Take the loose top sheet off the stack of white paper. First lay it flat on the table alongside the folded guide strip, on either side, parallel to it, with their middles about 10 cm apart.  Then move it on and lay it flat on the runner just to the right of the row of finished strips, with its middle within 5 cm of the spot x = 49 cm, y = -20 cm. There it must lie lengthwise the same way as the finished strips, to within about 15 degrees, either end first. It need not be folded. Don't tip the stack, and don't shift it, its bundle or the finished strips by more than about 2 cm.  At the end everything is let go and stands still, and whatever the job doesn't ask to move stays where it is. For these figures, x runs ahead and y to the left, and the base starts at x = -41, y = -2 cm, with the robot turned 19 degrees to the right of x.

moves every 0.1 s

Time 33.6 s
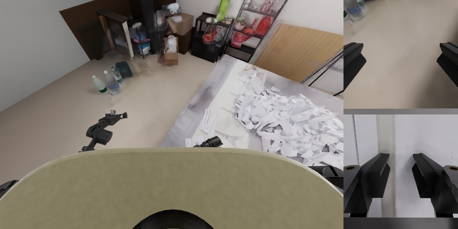C558 R553760320500598519600499502026e583632256 L399693374498567574600500502079e397637238 E500558

R500499500500500500472
R500500500500500500476
R500500500500500500488
R500500500500500500492
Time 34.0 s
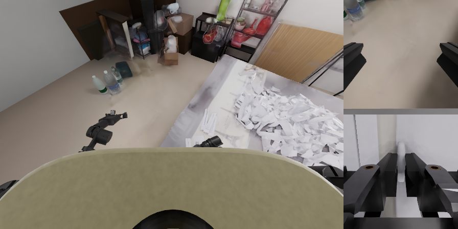C558 R553760320500598519600499502008e584633255 L399693374498567574600500502079e397637238 E500558

R500500500500500500492
R500500500500500500492
R503476499500504500492
R506453497500509500492
R514449491500511500492
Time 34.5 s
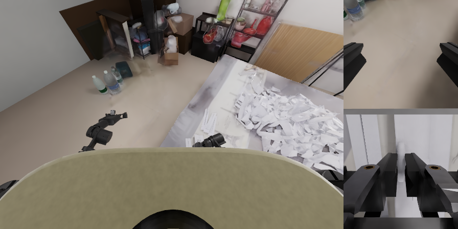C558 R554749321501598520600500495008e586634249 L399693374498567574600500502079e397637238 E500558

R520451488499510500492
R525453488499510500492
R527454488500511500492
R530456493500511499492
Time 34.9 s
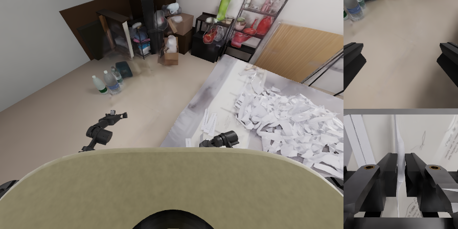C558 R565726316505598519597499478008e592636238 L399693374498567574600500502079e397637238 E500558

R532458500500510499492
R522474505500507500492
R511490505500503500492
R506496506500502500492
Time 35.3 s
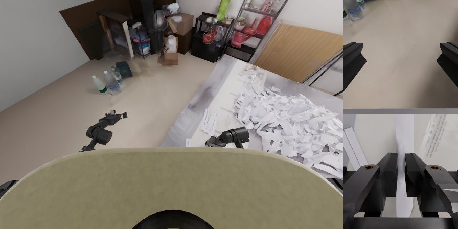C558 R573718317507598518595499469008e595636237 L399693374498567574600500502079e397637238 E500558

R505496506
R505496505e507500508
R504497504500501500492e507500507
R505497505
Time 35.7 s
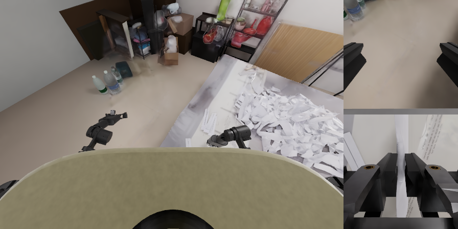C558 R575716319507598517595499467008e597636239 L399693374498567574600500502079e397637238 E500558

R504497504500501500492
R503497504
R503498503500501500492
R503498503
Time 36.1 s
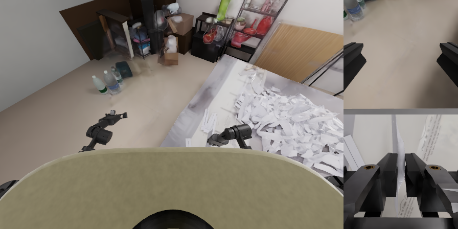C558 R576715320507598517594499466008e597636241 L399693374498567574600500502079e397637238 E500558

R502498502500501500492
R502498503
R502498503e506500506
R503498503500501500492e507500506
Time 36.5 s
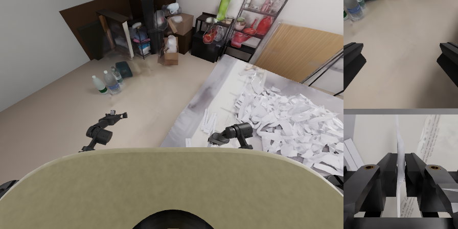C558 R577714321508598517594499465008e598636242 L399693374498567574600500502079e397637238 E500558

R503498503
R502499502
R502499502500501500492
R503498502
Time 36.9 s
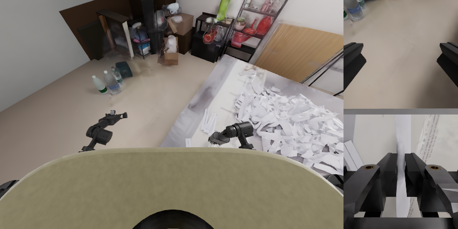C558 R578714322508598517593499464008e599636243 L399693374498567574600500502079e397637238 E500558

R502498503
R501499502
hold
hold
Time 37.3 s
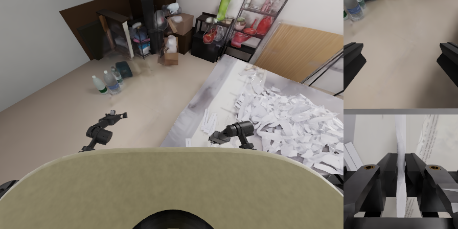C558 R578713323508598517593499464008e599636244 L399693374498567574600500502079e397637238 E500558

hold
hold
hold
hold
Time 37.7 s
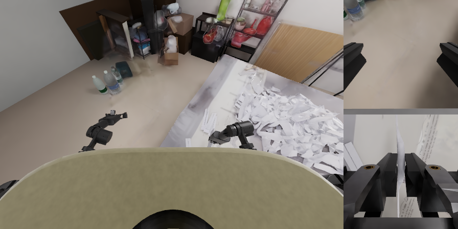C558 R578713323508598517593499464008e599636244 L399693374498567574600500502079e397637238 E500558

hold
hold
hold
hold
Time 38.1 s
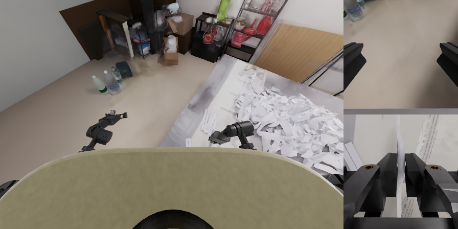C558 R578713323508598517593499464008e599636244 L399693374498567574600500502079e397637238 E500558

hold
hold
hold
hold
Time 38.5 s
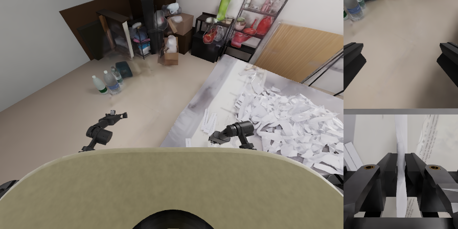C558 R578713323508598517593499464008e599636244 L399693374498567574600500502079e397637238 E500558

hold
hold
hold
hold
